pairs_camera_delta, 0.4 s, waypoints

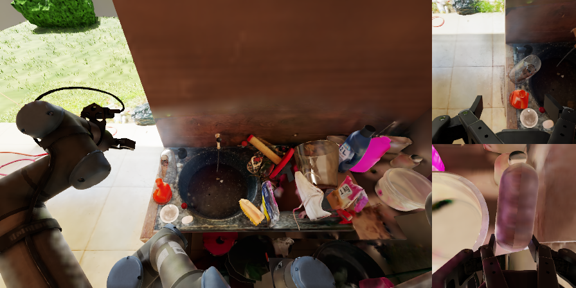R 1118 203 799, 6 20 98, 100 -9 -4, 49. L -352 15 644, -1 21 98, 100 0 1, 88. Camera 911, -1 -66 -75

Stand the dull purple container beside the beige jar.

R: position x=-1 y=-64 z=-30 rotation rx=+3.7 ry=+5.8 rz=-9.0 grip=-40
